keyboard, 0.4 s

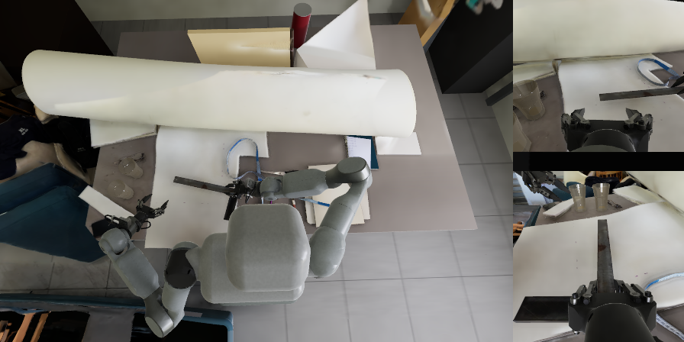R -165 1269 323, -74 66 14, 20 2 98, 36. L -472 1189 263, 30 57 76, 94 -3 -35, 89. Camera 1337, 0 95 32, 100 0 0

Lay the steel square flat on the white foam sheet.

R> a69 s60 i1 q6 l1 x36
